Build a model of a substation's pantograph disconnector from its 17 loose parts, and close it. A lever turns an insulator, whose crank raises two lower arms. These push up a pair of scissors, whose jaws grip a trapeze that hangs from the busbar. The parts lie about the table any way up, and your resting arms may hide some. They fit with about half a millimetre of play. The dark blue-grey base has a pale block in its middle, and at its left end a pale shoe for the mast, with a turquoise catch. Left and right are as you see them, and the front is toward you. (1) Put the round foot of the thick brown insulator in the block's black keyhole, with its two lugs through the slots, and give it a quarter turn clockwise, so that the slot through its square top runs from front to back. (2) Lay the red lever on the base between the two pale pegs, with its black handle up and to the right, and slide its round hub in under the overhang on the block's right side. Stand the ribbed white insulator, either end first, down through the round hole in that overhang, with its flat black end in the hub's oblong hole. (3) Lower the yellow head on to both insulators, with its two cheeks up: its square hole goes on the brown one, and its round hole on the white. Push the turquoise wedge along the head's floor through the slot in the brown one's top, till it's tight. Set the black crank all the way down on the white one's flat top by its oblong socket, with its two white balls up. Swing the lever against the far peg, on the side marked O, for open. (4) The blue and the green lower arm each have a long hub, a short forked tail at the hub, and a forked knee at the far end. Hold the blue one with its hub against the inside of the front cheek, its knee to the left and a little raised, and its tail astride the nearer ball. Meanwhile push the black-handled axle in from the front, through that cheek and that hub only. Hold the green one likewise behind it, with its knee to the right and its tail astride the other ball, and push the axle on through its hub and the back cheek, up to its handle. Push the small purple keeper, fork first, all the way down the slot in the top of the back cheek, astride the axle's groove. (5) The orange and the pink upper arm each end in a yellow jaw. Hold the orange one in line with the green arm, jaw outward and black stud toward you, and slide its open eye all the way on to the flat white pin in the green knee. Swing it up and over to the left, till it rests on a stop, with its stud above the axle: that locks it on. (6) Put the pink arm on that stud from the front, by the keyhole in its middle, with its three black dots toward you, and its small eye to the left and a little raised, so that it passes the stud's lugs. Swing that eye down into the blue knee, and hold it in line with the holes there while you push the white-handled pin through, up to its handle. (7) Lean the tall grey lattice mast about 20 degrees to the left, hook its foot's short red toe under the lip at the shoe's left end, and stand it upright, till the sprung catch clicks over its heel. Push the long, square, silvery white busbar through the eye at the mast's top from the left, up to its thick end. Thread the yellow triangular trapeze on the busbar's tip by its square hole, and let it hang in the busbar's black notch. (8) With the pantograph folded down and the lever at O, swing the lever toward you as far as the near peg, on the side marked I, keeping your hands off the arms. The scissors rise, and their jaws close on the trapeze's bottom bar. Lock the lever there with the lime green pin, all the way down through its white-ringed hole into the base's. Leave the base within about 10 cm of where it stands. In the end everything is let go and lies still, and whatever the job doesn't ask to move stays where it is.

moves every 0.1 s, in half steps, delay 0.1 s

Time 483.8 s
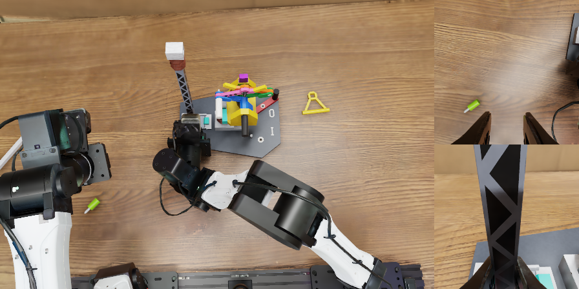C571 R476716344500523597600502499016 L433672303492590543598500519027

R503512496
R502512495
R502512495
R502512495
R503512496
R504508498499500503514 L481484498497514504519
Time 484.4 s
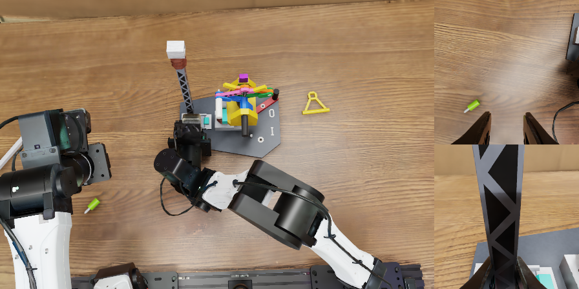C571 R476716344500523597600503499016 L433672303492590543598500519027

R504504498499502503512 L462468499492528506519
R503496487501502502510 L440476496488534508510
R509480478505508496500 L432492498487536506500
R511470468506510495500 L429508492484534503500
R506462472508510494500 L454508496490528503500
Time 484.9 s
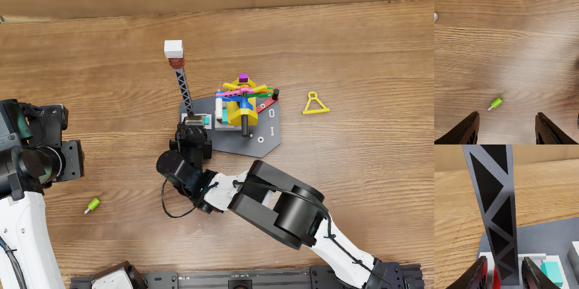C571 R475720342495527596600509502028 L419669302493593536600505509045

R503444465511508495500 L454510496492528502500
R507430459512508497500 L446512495491526500500
R505420451510506497500 L429518497487526502500
R505420464513508498500 L453516499491522500500
R519418471507506496500 L454516496491522500500
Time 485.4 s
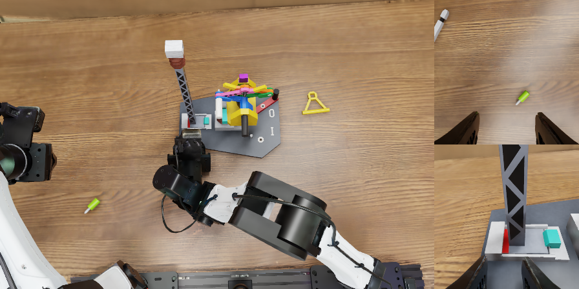C571 R473719334491530595599509506028 L407673301495595530600506497045

R538424473500504491500 L445514496491522500500
R545418469494498492500 L429522497489522501500
R523420480 L452520497492518497500
R528434480497496499500 L452520497491518500500
R545456478493494490500 L444518499491518500500
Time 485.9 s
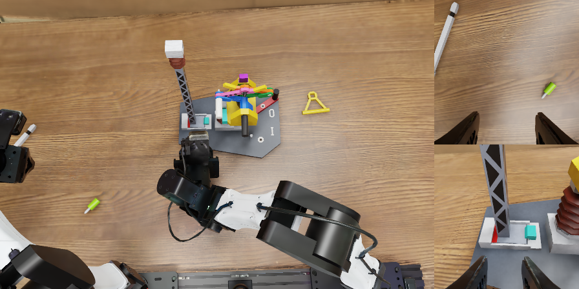C571 R479713328489538592599507509028 L394677301497597524599507487045

R561464475487492486500 L428526498489518501500
R540454487496496491500 L448524494490514498500
R540452491496496495500 L449524492488516499500
R553458490492496493500 L439522494489518501500
R568462484489494492500 L424530495487518502500
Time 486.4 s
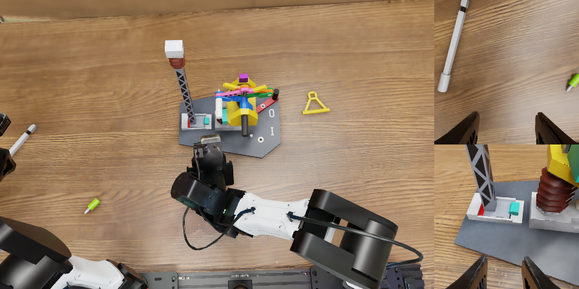C571 R487713320485552584599504515028 L381681302498598520597506478045

R547456495497496495500 L446530491489514501500
R548458494496494495500 L449530492487514502500
R560466491492494493500 L441526493487516502500
R574464488489494492500 L426534494485516501500
R550460498497494495500 L447534488487512500500
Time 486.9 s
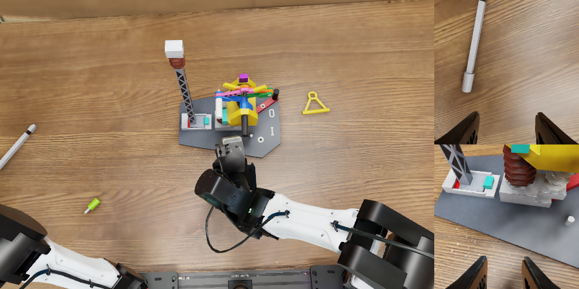C571 R500713315483566573598506518028 L365686303497599514594507468045

R554462496497494495500 L450536489487514500500
R567466492493492490500 L443532492487516502500
R586466489488494490500 L428540493487518500500
R555462500499492494500 L450540489487512497500
R555464500499492494500 L454544487486514498500
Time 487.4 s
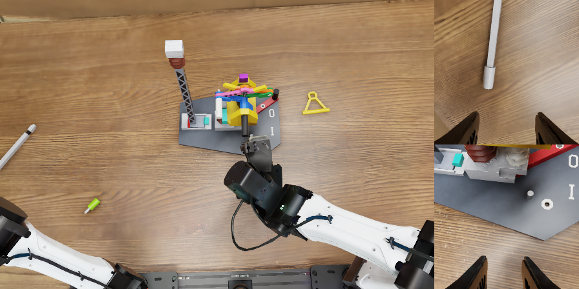C571 R512711311482575564598510517028 L353693303497600508591506460045

R571468494496490491500 L453546490485516501500
R588464493493492490500 L440554491483520502500
R558464500501490493500 L460548486485514496500
R554460500501486493500 L480552483487510495500
R568460498497486490500 L495552485490508498500
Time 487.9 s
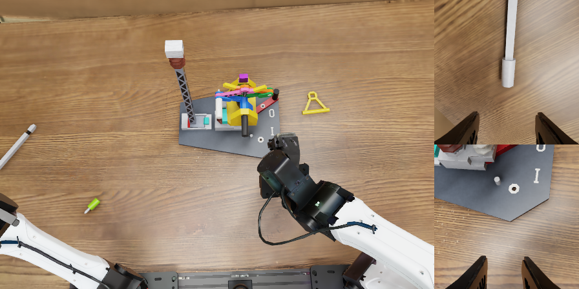C571 R524708308480582554598514514028 L343701303497600501587503451045

R576452501500486491500 L502556486491506495500
R570438510508488494500 L512542483492504493500
R569430518512488492500 L509520487494502496500
R570420526516492492500 L507512488
R551424531521490492500 L507506488
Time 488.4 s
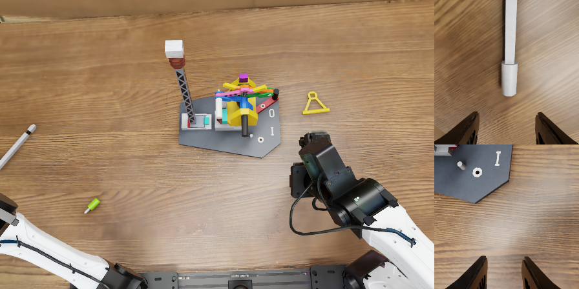C571 R542703306481587546598517508028 L342709303497600499585502448045

R554426525519492489500 L508506489
R567430518514494482500 L508506489
R580424519513498480500 L506504490
R562430521518494482500 L504498494
R562428521517494480500 L503496496
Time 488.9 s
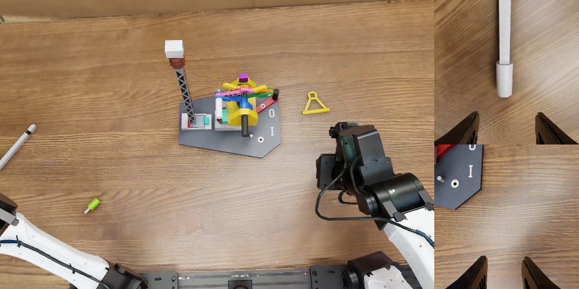C571 R552696307484588545599517503028 L343710302499600497585500448045

R571426517511498477500 L503496496
R581420520512502474500 L501494497
R576418523511500472500 L499492498
R569424518511498472500 L498490501
R560430517511498472500 L498490501
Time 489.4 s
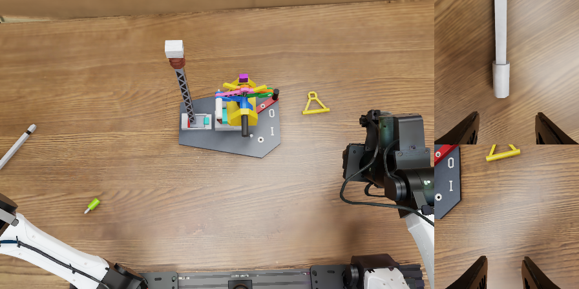C571 R564686308491589545599513494028 L344711301500600496585498448045

R554436514509496473500 L499492503
R550446511507496474500 L498494501
R540456509507496474500 L498496501
R538460504506496475500 L499498503
R538460501504496476500
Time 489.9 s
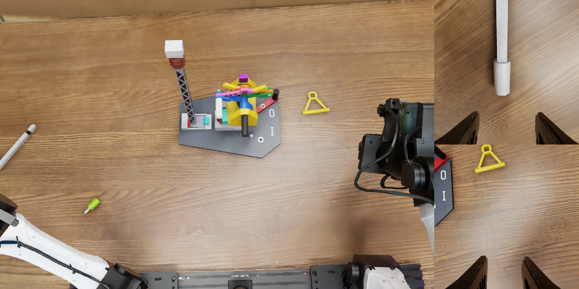C571 R569679310494589546599511491028 L343710301499600497585499448045

R538458501503498479500 L499498503
R538458501503498479500 L500496504
R538460501503496479500 L500496504
R538460501505496478500 L498496505
R536464500505496478500 L499496507
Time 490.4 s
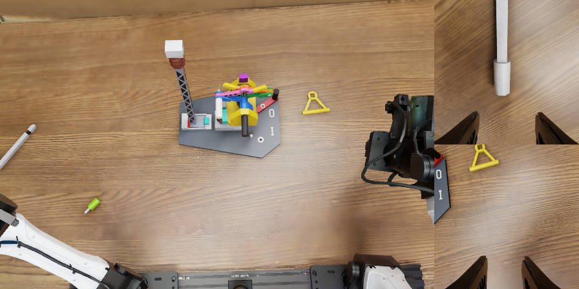C571 R571676309496590543599510488028 L343710301499600497585499448045

R531468500505494478500 L499496507
R528472502506494479500 L499496507
R528472502506492479500 L498496505
R528474502506492479500
R525474501507492479500
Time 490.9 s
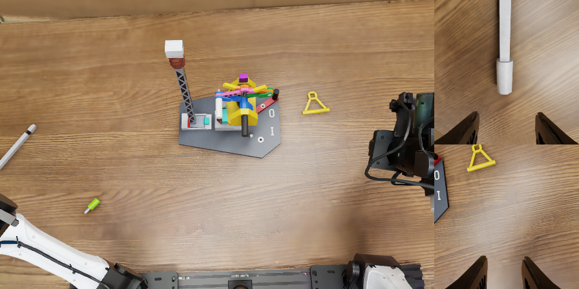C571 R572675309497591542599509487028 L343709302498600497585500448045

R521480501506492479500
R519486497503494483500
R513488498504496489500
R506492499502498495500
R502496499
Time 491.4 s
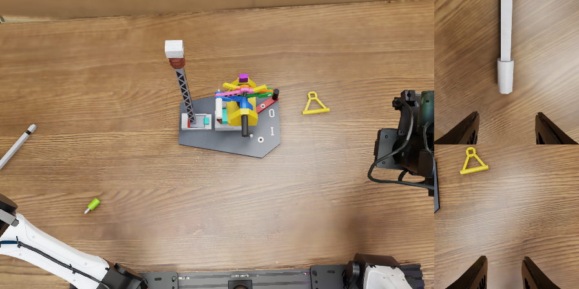C571 R575672309502590544600502491028 L343709302498600497586501448045

hold
hold
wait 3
L504526498501502497500
L506548499499504494500
L509568496496504493500
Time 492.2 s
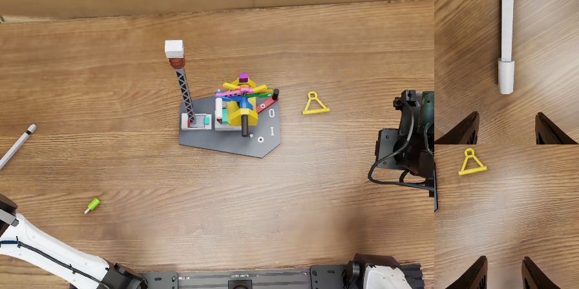C571 R575672309503590544600501491028 L343711302498600497586501449045

L508570494496504493500
L510570493496504493500
L509562491496504493500
L511558490496502493500
L511554490496502493500
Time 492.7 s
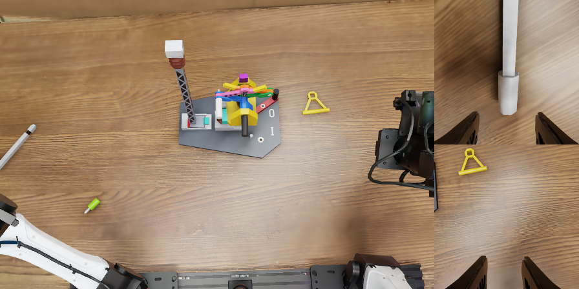C571 R575672309503590544600501491028 L342718302497600498586501448045

L510552488496502491500
L510548488496502491500
L508550489496502493500
L507554492497502495500
L507554492497502495500
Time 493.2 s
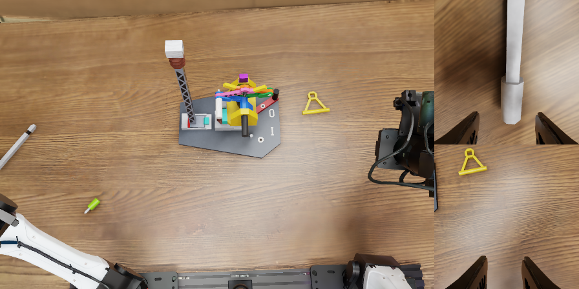C571 R575672309503590544600501491028 L342721303496600499586503448045

L509546491497502495500
L510540488496502493500
L512538488494502492500
L511534490495502494500
L511534490495502494500
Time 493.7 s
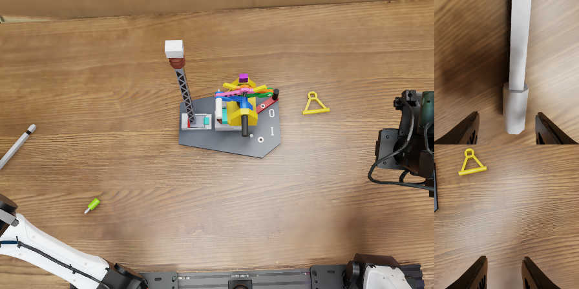C571 R575672309503590544600501491028 L341723303495600499586504448045

L510534488496502493500
L511532490496502493500
L508524494497502495500
L505514496
L499504498
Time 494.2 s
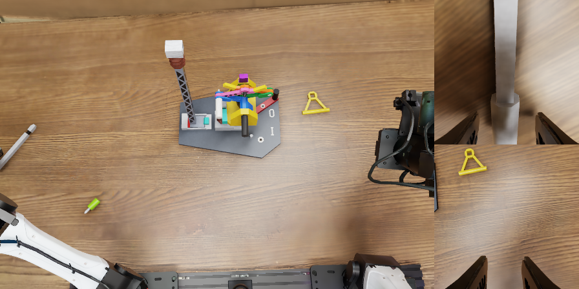C571 R575672309503590544600501491028 L343727302498600498585500447045

hold
hold
hold
L499498498500500500460
L499498498500500500460
L499498498500500500478
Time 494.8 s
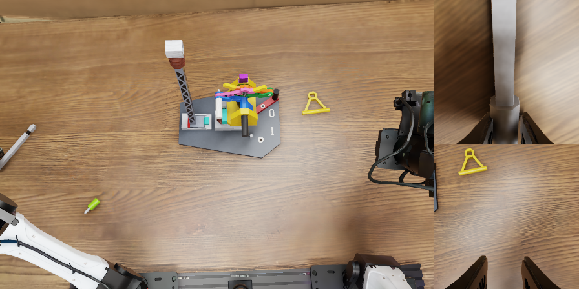C571 R575672309503590544600501491028 L343727302498600498585500447021

L499498498500500500482
L499498498500500500482
L500498500500500500482
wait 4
R478470500507496510500 L492458511504502505490
R455440500515492522500 L483418520512504510490
R435420503519490526500 L490410520516508510490
R422420505518490527500 L506414517520510508490
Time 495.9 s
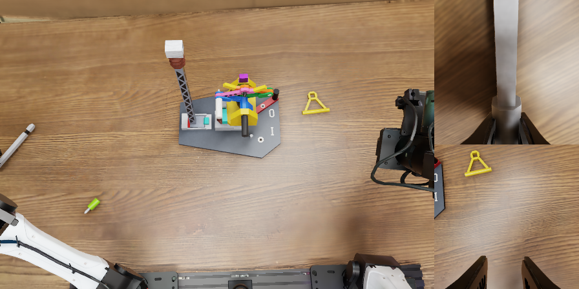C571 R573668309499589546599505491028 L342724302498600498584500446019

R419434504512490525500 L525418510522510505490
R409434505511490528500 L542404522530516507490
R395430505510488529500 L552394537537520513490
R385426510512486530500 L556386551545524518490
R382428513512486530500 L560384553546524522490
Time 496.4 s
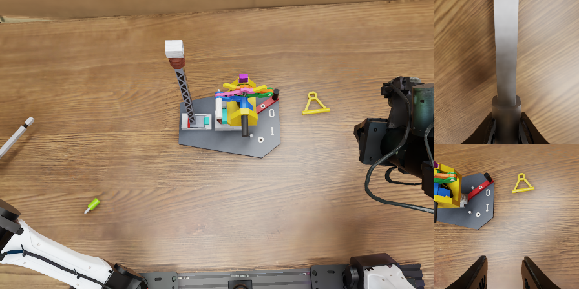C571 R556652309482582555598520503028 L348713303494599510580511441019

R393438514511488526500 L560396555543524519490
R408446516509492522500 L560410551538522515490
R418454514508492521500 L556422546535520512490
R445468511504496513500 L544442534526514507490
R446470513506496513500 L543438537527514509490
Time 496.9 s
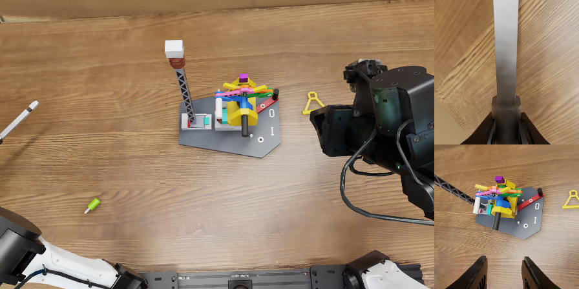C571 R534640311462572557592536516028 L356698310485593533570534437019

R435464516509494513500 L545434538529514513490
R421458516512490514500 L553426541531518514490
R444470514507494510500 L546432535525514510490
R444470514507496510500 L546432535527514509490
R435466518509494513500 L547436537528516511490
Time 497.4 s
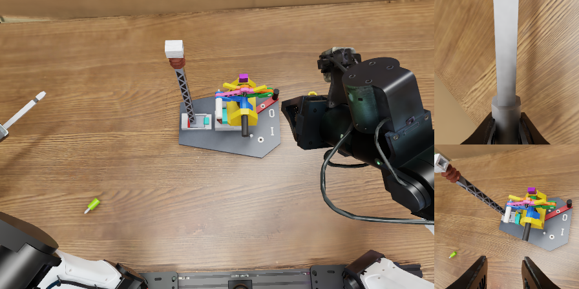C571 R523634312453566558588542523028 L361690314480588544563546438019

R420458519512492516500 L557430539530516512490
R441474516507494510500 L550436533527514509490
R440476514508494512500 L552436533527514509490
R431470518512492514500 L553436534529516510490
R418464518512490516500 L561432537532518511490
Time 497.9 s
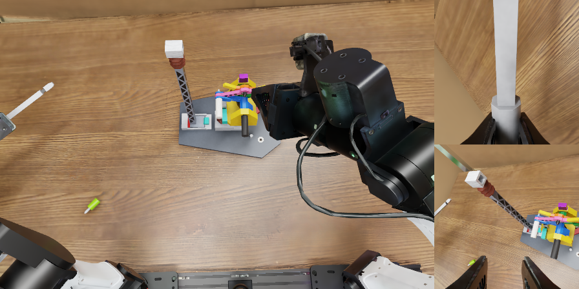C571 R510628315443557559581549531028 L367683319477579556555558440019

R438478515507492510500 L553438530526514507490
R444498518504494509500 L561434533529516506490
R443508521505492511500 L568430538532518507490
R444518518504490509500 L569432535531518505490
R461534510496492502500 L579428535534518506490
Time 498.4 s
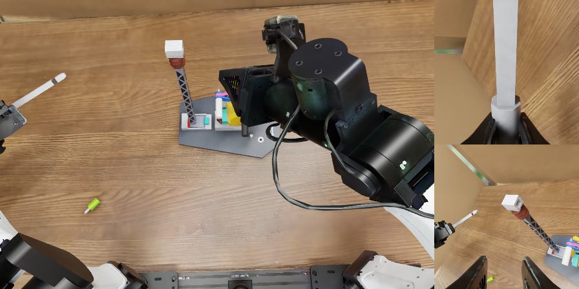C571 R499622319434545561574554540028 L375674325476568569544571445019

R471532505495494498500 L585430532534520506490
R478522500496494497500 L574446524526516503490
R481518498497494499500 L573440527529518504490
R481518498496494497500 L573436531530518507490
R481520498496496497500 L568444525527518505490
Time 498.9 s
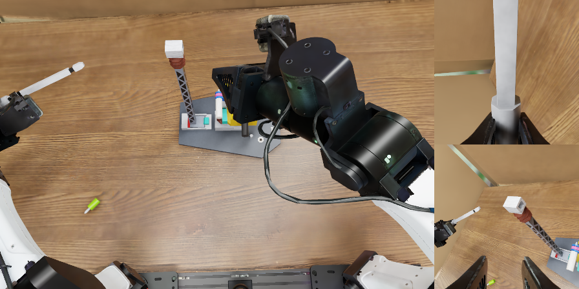C571 R497623321434544560573555540028 L386665331479554582533582454019

R481520498496496497500 L570438526530518507490
R486518498 L574434528534520510490
R492512502 L569446522528518506490
R496506500 L572444520528518506490
L574440524531520509490
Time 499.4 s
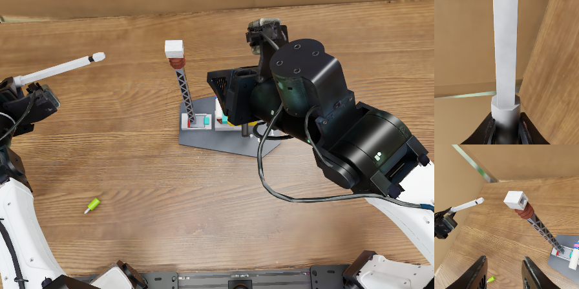C571 R495626321433546559573555541028 L396655337484535592519593468019

L566448517526516507490
L567448514526518507490
L568448516529518508490
L562454512526516507490
L561462506523516506490
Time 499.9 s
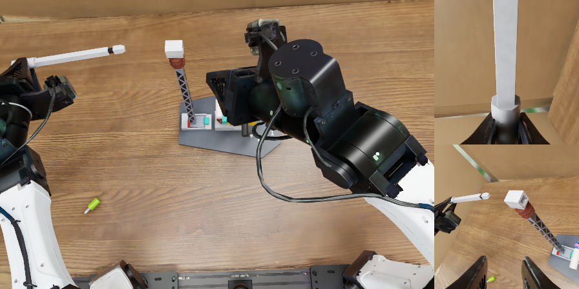C571 R494626320433546558573555541028 L406647342490518598508598483019

L555464502523514506490
L555466502522514505490
L548470499520512504490
R503494501 L543476497514510502490
R504492500503500501500 L539480494509508500490
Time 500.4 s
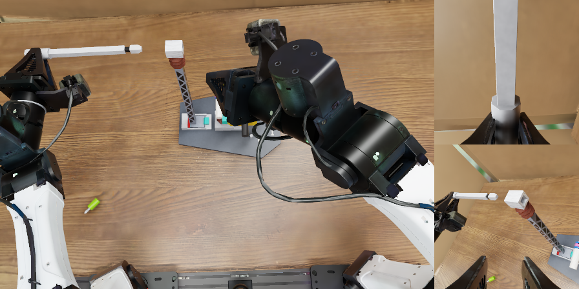C571 R494626320433546558573555541028 L413644345497506600501600494019

R505488502 L537478493509506500490
R506486504 L536476491511504499490
R509482505505502502500 L534476492511502499490
R511480504505504502500 L530480492509500500490
R511480504 L521480492508500498490
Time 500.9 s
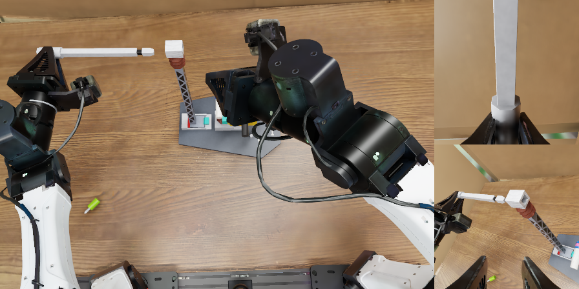C571 R494626320433546558573555541028 L419644346500503600500600497019

R512480505505504502500 L513478491508500498490
R509480505 L511478490508500498490
R511480504 L511478490506500499490
R511480504 L511478490506500499490
R511480504 L511478490506500499490
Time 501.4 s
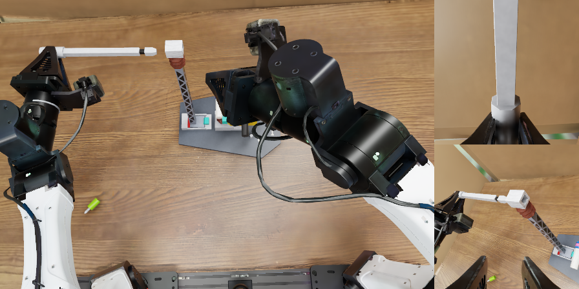C571 R494626320433546558573555541028 L419644346500503600499600497019

R508480503 L510482493
R507480501 L507492496
R507486501
R505494502
R505496502
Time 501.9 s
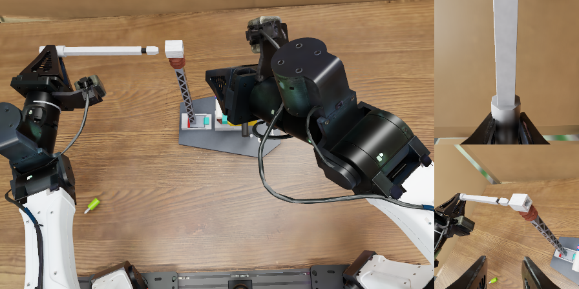C571 R494624320432544559572555542028 L421642345500501600500600499019

R505496502
R505496502
R505496502
R505498502
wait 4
L506498499500500500507
L513498498
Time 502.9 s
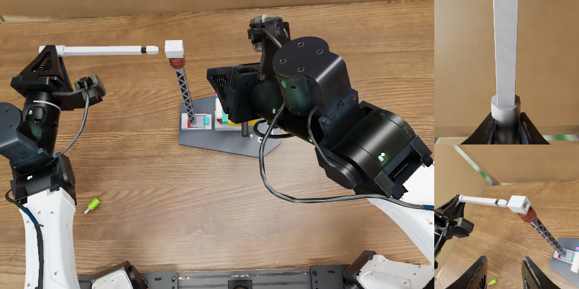C571 R495623321433544559573555541028 L421641345500500600500600500019

L517500498
L515504499
L509506500
L505504502
L504504500
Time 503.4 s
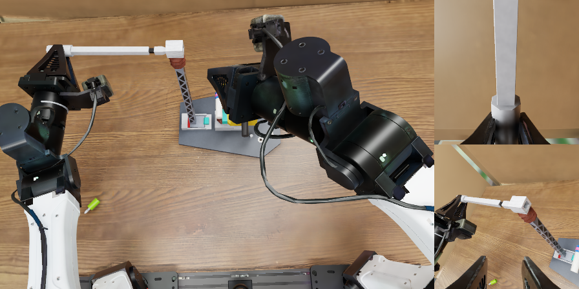C571 R495623320433544560572555541028 L425641344500499600500600501019

L504504500
L504504500496498500500
L504504500
L509500500
L512494501500500500500
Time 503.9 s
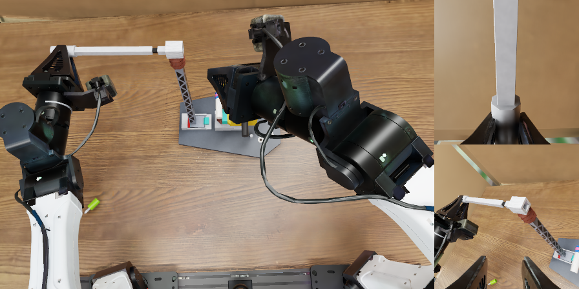C571 R495623320433544560572555541028 L426641344500501600500600499019

L510496502
L505496502
hold
hold
hold
